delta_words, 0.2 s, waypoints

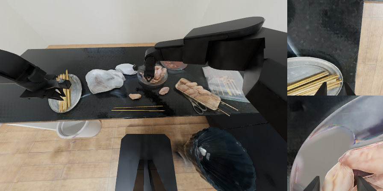R 37 443 394, 0 100 -7, 8 7 99, 39. L -371 317 173, 0 100 -2, 4 -2 -100, 17. Base. Camera 478, 0 87 50, 100 0 0

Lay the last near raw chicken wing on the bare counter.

R down 1 tipaway 1 open 1 L left 1 down 1 near 1 tipaway 0 open 1 B500500500
